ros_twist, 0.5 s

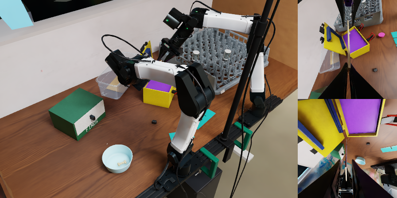R 372 32 251, 26 53 -81, -88 -21 -42, 23. L 345 165 239, 43 -70 -56, -88 -21 -42, 3. Camera -356 698 881, 58 -48 -66, -63 -77 0

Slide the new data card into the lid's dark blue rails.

right_twist: {linear: {x: -0.012, y: -0.040, z: 0.031}, angular: {x: -0.16, y: -0.67, z: 0.51}}
right_gripper: {position: 0.030}
left_twist: {linear: {x: -0.005, y: 0.050, z: -0.036}, angular: {x: -0.26, y: 0.38, z: 0.22}}
left_gripper: {position: 0.000}
